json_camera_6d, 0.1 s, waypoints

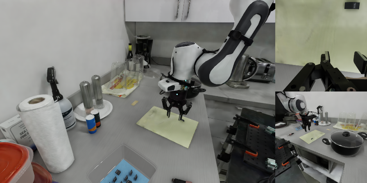R 178 124 650, 1 88 48, 90 20 -39, 48. Camera 495, 1 -88 -47
{"arm": {"position": [0.178, 0.124, 0.650], "rotation": [0.439, -0.434, 0.786, 0.898, 0.203, -0.390], "gripper": 0.048}}

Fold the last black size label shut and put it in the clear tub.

{"arm": {"position": [0.217, 0.111, 0.679], "rotation": [0.440, -0.419, 0.794, 0.898, 0.219, -0.382], "gripper": 0.048}}
